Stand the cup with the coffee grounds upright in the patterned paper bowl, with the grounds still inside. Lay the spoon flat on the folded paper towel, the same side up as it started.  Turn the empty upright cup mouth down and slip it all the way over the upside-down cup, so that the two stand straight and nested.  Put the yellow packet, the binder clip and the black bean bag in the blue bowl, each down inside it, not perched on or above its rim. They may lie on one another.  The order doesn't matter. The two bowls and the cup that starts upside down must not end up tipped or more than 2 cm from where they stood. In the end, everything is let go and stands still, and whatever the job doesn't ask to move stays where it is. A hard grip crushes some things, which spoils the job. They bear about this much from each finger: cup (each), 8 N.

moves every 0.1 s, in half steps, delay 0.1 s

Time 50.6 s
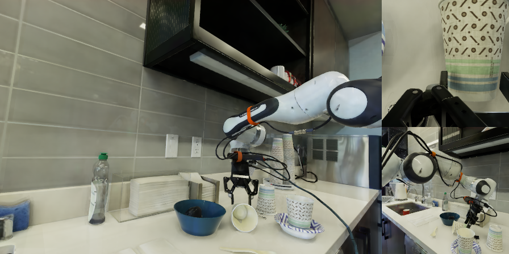C495 R554560432495590456401501513057e605471356

R495530507
R495524505
R495520505
R495518505
R495518505
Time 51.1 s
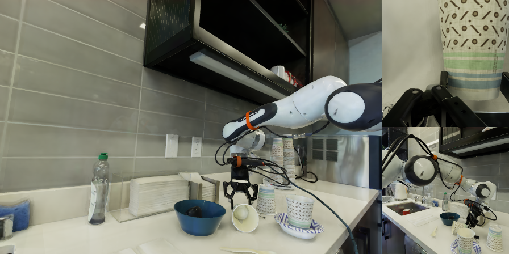C495 R554564433496590456401502513057e605473357

R495518503
R495518503
R495516503
R495516503
R495516503
R495516503
R496516501
R496514501
R496514501
R496512499
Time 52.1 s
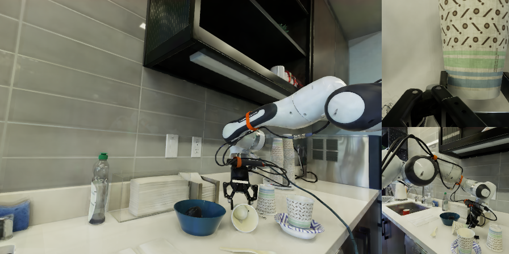C495 R554565433495590457401501513058e605473357

R496512499
R496512499
R496512499
R496512499
R496512499
R496512499
R496512499
R496512499
R500490500
R504468501
R510438500
R518408499
R523396497
R525394494
R526410492
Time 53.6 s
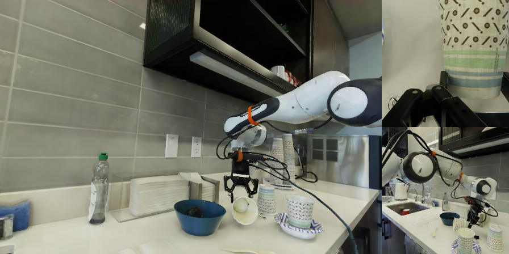C495 R555557435494591459401499513058e606470356

R524428490
R520444489
R520452489497496495500
R518458491497496495500
R518460491
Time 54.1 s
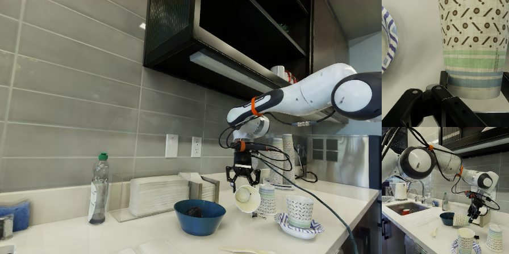C495 R556548435493591459401498513058e608467355

R517464493
R519468493
R519470493
R519472493
R517472493
R518472491
